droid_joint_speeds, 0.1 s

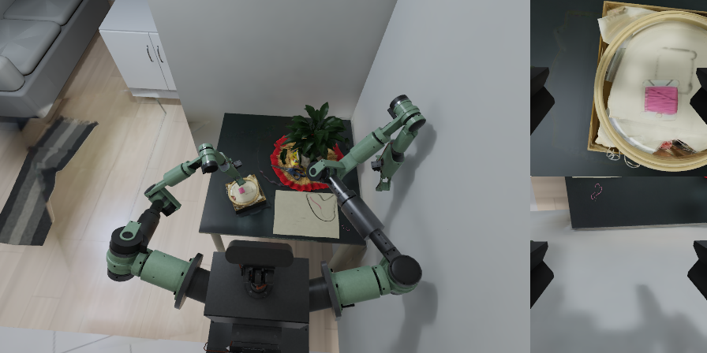R joints 0 107 -43 99 -93 -143 24, 403 -426 375, -1 0 -100, 100 -3 -1, 75. L joints 31 80 -52 -94 -51 99 -12, 524 142 130, 20 -32 -93, -84 -54 0, 75. Camera -193 -21 1360, 51 3 -86, 7 -100 1

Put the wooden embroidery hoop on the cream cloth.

[0.00, 0.00, 0.00, 0.00, 0.00, 0.00, 0.00, 0.00, 0.05, -0.04, 0.01, 0.03, 0.03, -0.10, 0.07, 0.51]
